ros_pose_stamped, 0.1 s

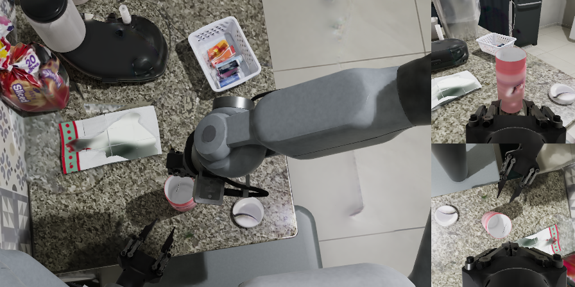R 307 70 248, 4 25 -97, 19 95 26, 0. L 226 124 96, 72 -48 -50, -56 -83 -1, 39. Camera 127 31 1350, 20 -3 -98, -13 -99 0
right_pose: {position: {x: 0.3065, y: 0.0702, z: 0.2484}, orientation: {x: 0.100, y: 0.987, z: 0.129, w: 0.009}}
right_gripper: {position: 0.0002}
left_pose: {position: {x: 0.2261, y: 0.1239, z: 0.0959}, orientation: {x: 0.828, y: -0.256, z: 0.477, w: 0.144}}
left_gripper: {position: 0.0392}

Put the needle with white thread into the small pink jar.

right_pose: {position: {x: 0.3066, y: 0.0702, z: 0.2266}, orientation: {x: 0.100, y: 0.987, z: 0.129, w: 0.009}}
right_gripper: {position: 0.0000}
left_gripper: {position: 0.0396}
